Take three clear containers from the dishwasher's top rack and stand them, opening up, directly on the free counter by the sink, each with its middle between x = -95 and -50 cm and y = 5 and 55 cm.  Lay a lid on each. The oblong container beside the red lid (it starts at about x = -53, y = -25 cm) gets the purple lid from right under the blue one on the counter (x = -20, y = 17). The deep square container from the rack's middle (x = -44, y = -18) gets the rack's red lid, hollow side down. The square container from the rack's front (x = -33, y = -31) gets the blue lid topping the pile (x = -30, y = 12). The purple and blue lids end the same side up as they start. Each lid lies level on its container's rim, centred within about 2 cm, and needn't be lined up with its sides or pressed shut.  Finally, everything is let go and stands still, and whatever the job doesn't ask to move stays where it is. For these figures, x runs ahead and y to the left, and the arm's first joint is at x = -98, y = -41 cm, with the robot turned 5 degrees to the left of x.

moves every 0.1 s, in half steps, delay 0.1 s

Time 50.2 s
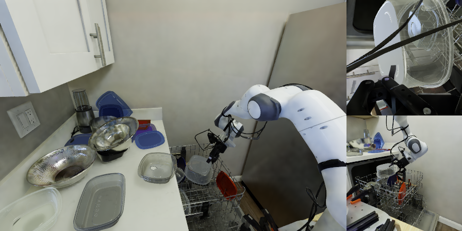C525 R557670425438558447533580550081e599545376

R502494502
R502492502
R501494504
R501494506
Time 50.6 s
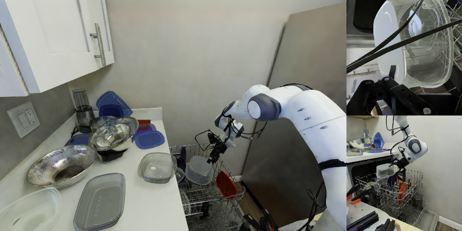C525 R558670424438558446532581549081e599545376

R499496506
R499498506
R499502504
hold
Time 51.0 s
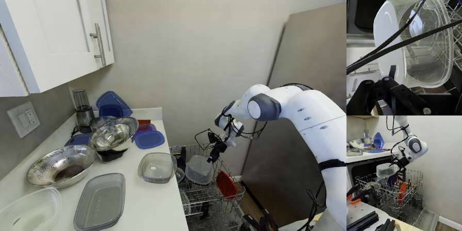C525 R558669424439557446532581550081e599545376

hold
R500504500
R500504500
R500504500
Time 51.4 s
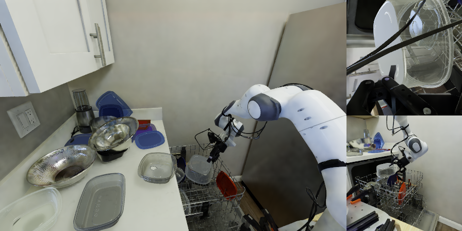C525 R558669425439557446532581549081e599545376

R500504500
hold
hold
hold
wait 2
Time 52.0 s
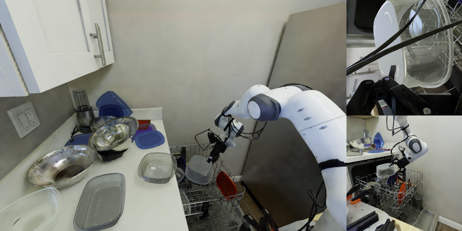C525 R558669424439557446532581549081e599545376

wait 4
R495488491507496509490
R493476483511492518490
R486450461526482537490
R481426444536476551490
R479398423548472565490
R475378410556472575490
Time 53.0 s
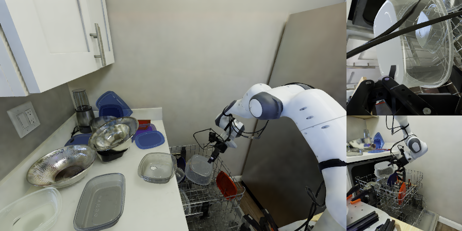C525 R556665421436553445514579560081e600542375

R473368398561472579490
R473364388565472580490
R472366380568474579490
R469368375570476577490
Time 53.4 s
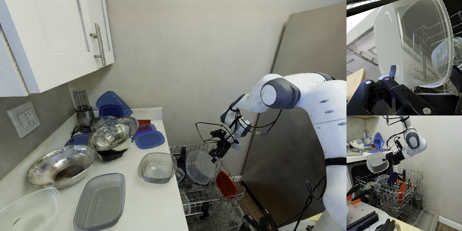C525 R552649410427542446475558578081e605530368

R463372372572478575490
R459374369575478574490
R452380364577480572490
R449386361577482570490
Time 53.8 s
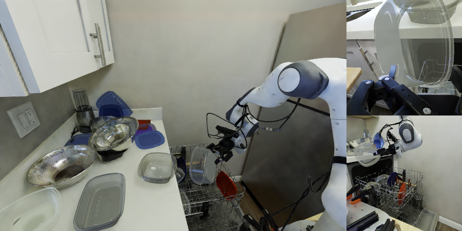C525 R547632394421530447449515584081e609517357

R439394360580484568490
R433402357582486569490
R421414355582488565490
R414424351585488563490
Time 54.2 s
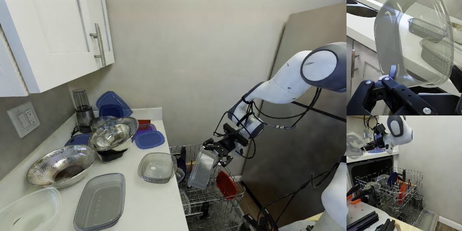C525 R536617377418520447444464574081e611508343

R402438349587490560490
R396452350590492558490
R389470353590494554490
R385482356593494552490
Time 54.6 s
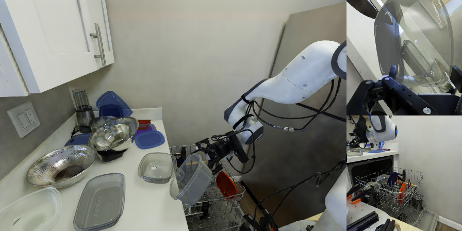C525 R519605357416512447459422548081e610502329

R381496364591494548490
R380504370592496544490
R390514386572498533490
R402518398555500522490
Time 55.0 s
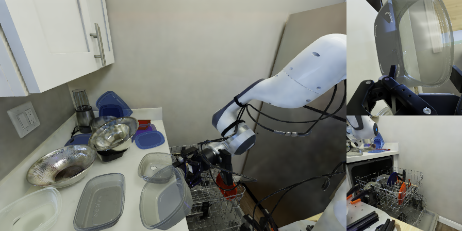C525 R499602336415510448483402509081e607500320

R436538434535502510490
R463554467522504504490
R487560494514506498490
R497558506511508498490
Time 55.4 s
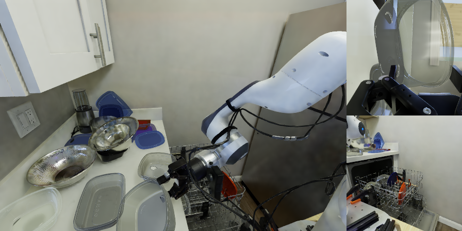C525 R488603325416511447491401494081e604500318

R499548508509506497490
R501536506509506497490
R501528506509506497490
R503524505509506497490
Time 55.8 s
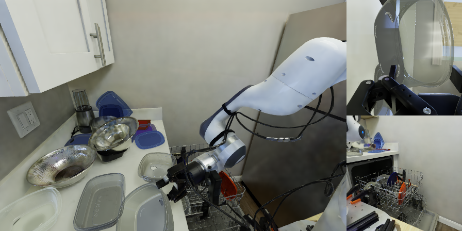C525 R487606325415511448491401493081e601501321

R505524505509506495490
R506524503509506495490
R506522499507504497490
R507516495
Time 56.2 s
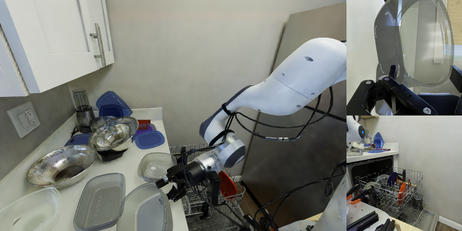C525 R487608326414513450490401491081e601502321

R507510495
R505504497
hold
hold
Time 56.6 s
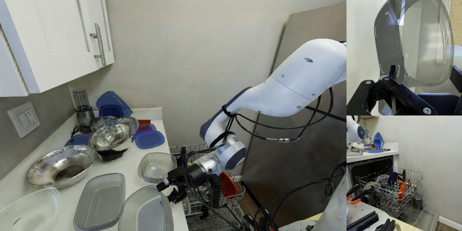C525 R488610325414514450490401490081e601502321

hold
hold
hold
hold
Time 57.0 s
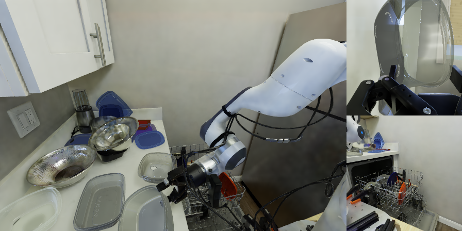C525 R488610325414514451490401490081e601502321

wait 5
R502502500499500494514
R504506503498502486507
R509528506504502474507
R513544504510500463500
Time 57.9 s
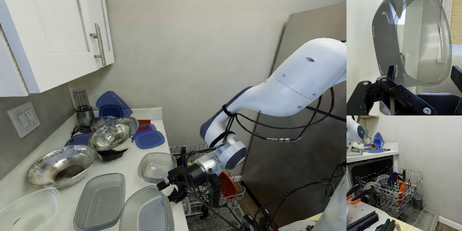C525 R488610326414517451487401489087e601501320

R514558502515498460500
R512564500517498458500
R510568500517498460500
R510568502516498464500
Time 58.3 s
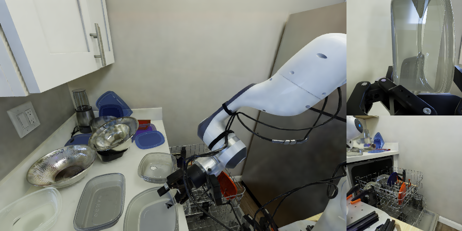C525 R490619327418535455470406481088e602501318

R526550515511498473500
R542532525503498482500
R557518536500498490500
R570512542497500491500
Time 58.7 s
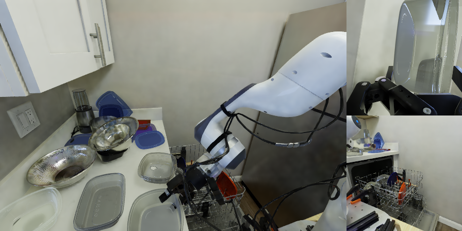C525 R494625329423547457460412475088e602500317

R565504535497500495500
R555498524
R537496508494498499500
R522496500494498499500
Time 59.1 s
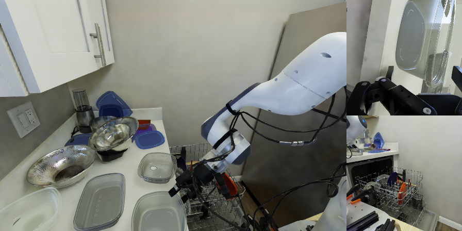C525 R501627335423549458458413474088e605500317

R515496494494496497500
R511498494494496497500
R509498495494496497500
R509498495494498499500
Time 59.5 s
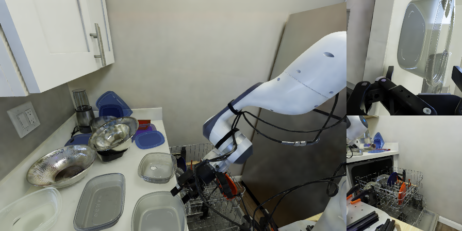C525 R503627335424549458458413474088e605500316

R507498497
R506500499
R502500498
hold
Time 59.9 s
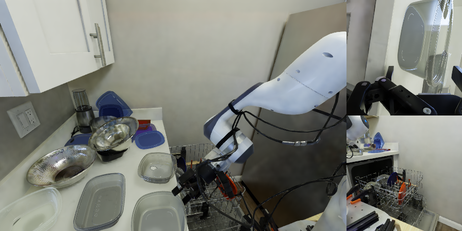C525 R504626335424548456458412476088e606500316

R499500496
hold
hold
hold
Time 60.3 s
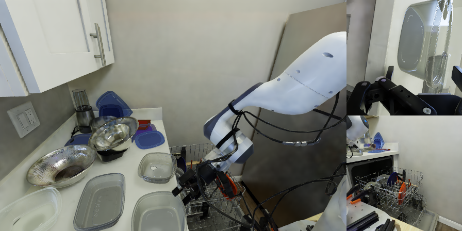C525 R504626334424548456458412476088e606500316

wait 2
R518494515
R536488528
R569486558499496496500
R595484583497494491500
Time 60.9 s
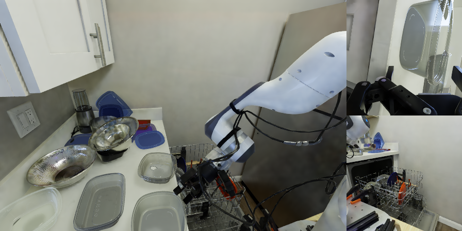C525 R506626336425549456457413475088e607499316

R613492613496490485460
R620502630497490481460
R616516642497488479460
R606528650498488477463
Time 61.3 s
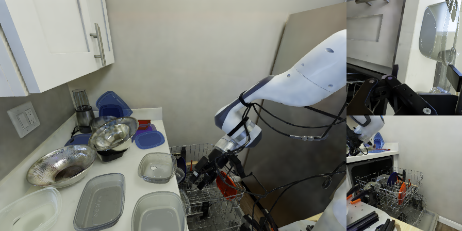C525 R525625352432555452451417473070e611499318

R597546655498490475472
R593560658498490473481
R588572661498490473491
R588580663499490471500
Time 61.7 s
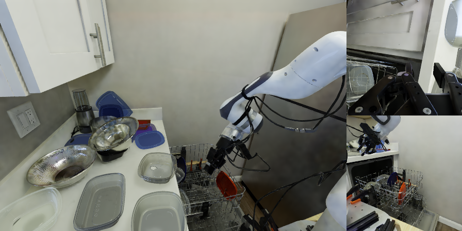C525 R542629373442565451442425469038e612501327

R585586665499490469500
R585592665499492467500
R585598665502492464500
R586602663502492462500
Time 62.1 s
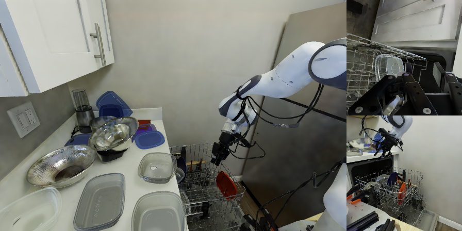C525 R558638396455575452431436465038e610507342

R584610662505494458500
R584616660506494454500
R583628656509496447500
R583640654514496440500
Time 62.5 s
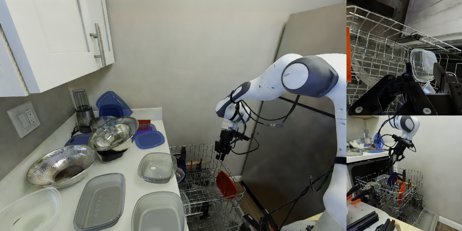C525 R572650417472585454420454463038e606517356

R572648634518494432500
R560652614520494428500
R537632577515494446500
R520612550510494463500
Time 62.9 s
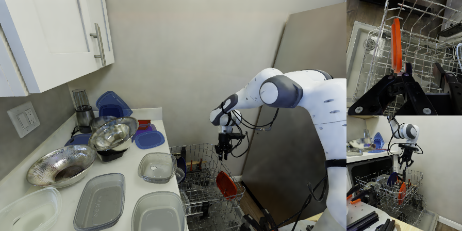C525 R585667433500592460410483460038e600530367

R513576533507494481500
R511548528506494489500
R510528524505494493500
R505518521505494495500
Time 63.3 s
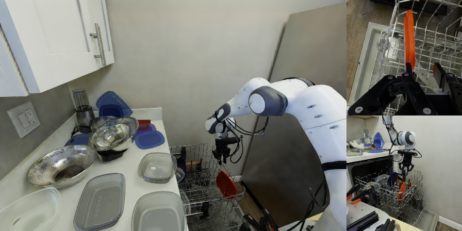C525 R586676436509592462409493460038e594537370

R501518516503494494500
R500520514503494494500
R500520510503494494500
R499518508
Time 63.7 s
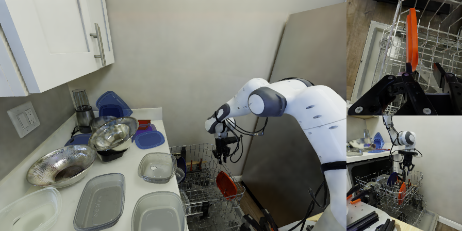C525 R587677438511593464409495458038e594538371

R501514504
R502506502
hold
R502494500
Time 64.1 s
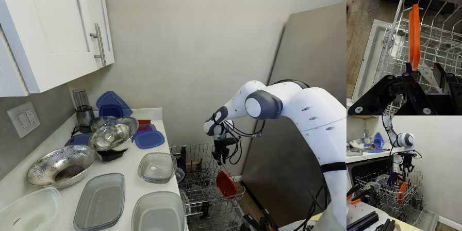C525 R587679438514593465410497457038e592540371

R500494500
R498496498
R499496496
R499496496
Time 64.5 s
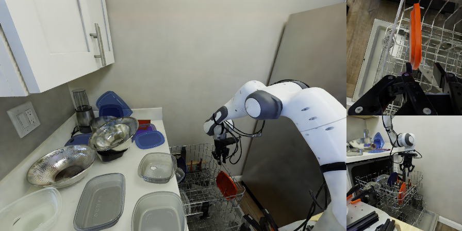C525 R587679439514593465410497457038e592540371

R499496496
R499496496
R499496496
R499496496
R499496496
R499496496
R499496496
R499496496
R499498494
R501498494
R501500494
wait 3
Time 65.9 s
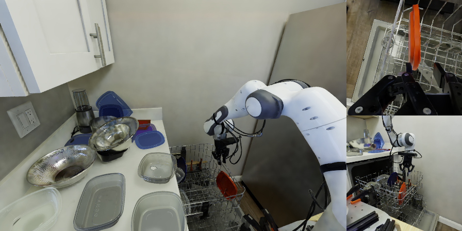C525 R587679438513593465410496457038e592540371

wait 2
R503512496498500502500
R506522491
R509542483497500506500
R512558480497500506500
R509568481499500506500
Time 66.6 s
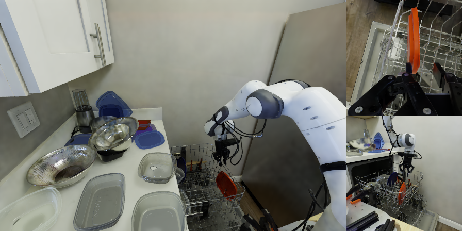C525 R588680436512592463410495458038e593540371

R506576487501500506500
R501570492503500507500
R498560498503498505500
R498548502503498505500
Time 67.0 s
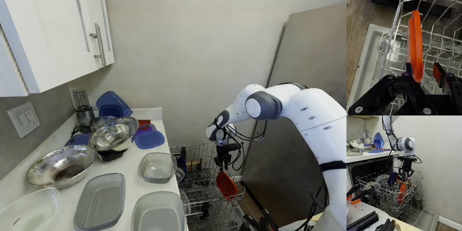C525 R589688432511591461410493458038e594542373

R497538506503500505500
R496528510505500505500
R498524512505500505500
R498522512503500505462
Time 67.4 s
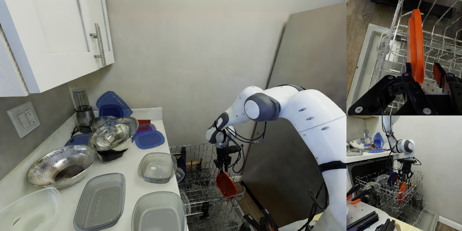C525 R589691431511591461410493458038e593544374

R496520511503500505462
R496520511503500505465
R496520511503500505474
R498518510504500503483
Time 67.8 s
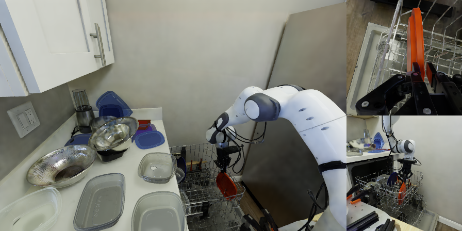C525 R589691431511592462410493458013e593544374

R499516508502500502490
R499516506502500500490
R499514506502500500490
R499514506
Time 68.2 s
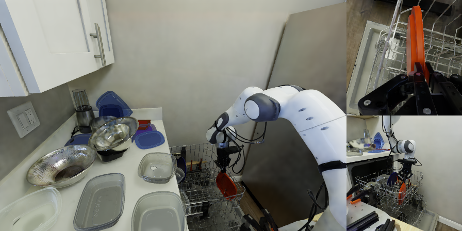C525 R589691432509592462410492458010e594544374

R499514504
R499514504
R499514504
R499514504
R499512504
R499512504
R499512504
R500512502
R500512502
R500512502
R500512502
R500500502
R500488502
R500458502
R500430502
R500386502
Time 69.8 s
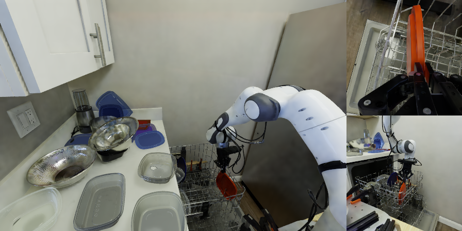C525 R589691432509592463410492458010e594543374

R498348498
R502312488
R508294479497498495500
R494300440495500493500
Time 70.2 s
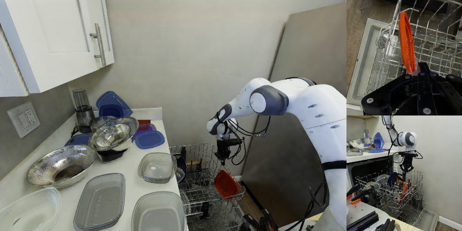C525 R588675436507593464410490458000e596535369

R500500500500500500500
R500500500
R509536506
R507526505
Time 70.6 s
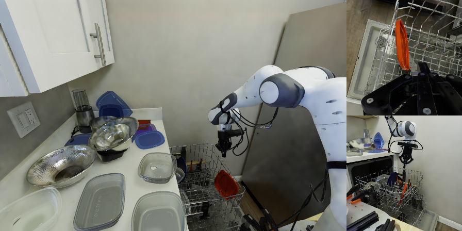C525 R586662435506593465410489457000e598527364

R503506509
R498494510
R499490508
R499490506
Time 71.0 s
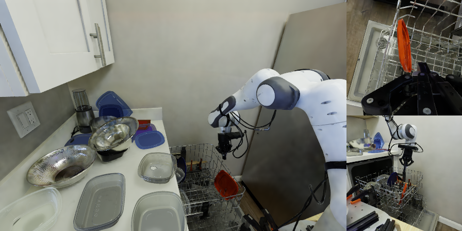C525 R587665435506593464410490457000e597529365

R499492504
R500494500
R501496496
R501496494
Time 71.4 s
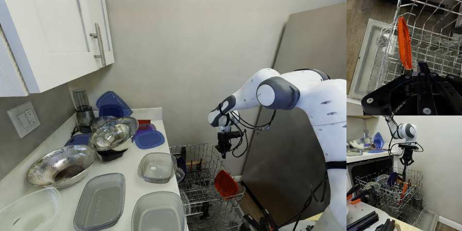C525 R587664436506594465410490457000e597529365

R501496494
R501498496
hold
hold
